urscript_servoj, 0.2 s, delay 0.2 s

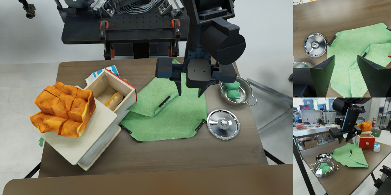R joints 18 136 115 -47 7 23, 526 152 102, 38 0 -92, -10 -99 -4, 46. Camera 776 36 563, -45 0 -89, 0 100 0
servoj([0.3197, 2.3782, 2.0021, -0.8179, 0.1247, 0.4054])
rq_move(119)

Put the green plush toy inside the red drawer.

servoj([0.6020, 2.5442, 2.1808, -0.8831, 0.0492, 0.4195])
rq_move(116)
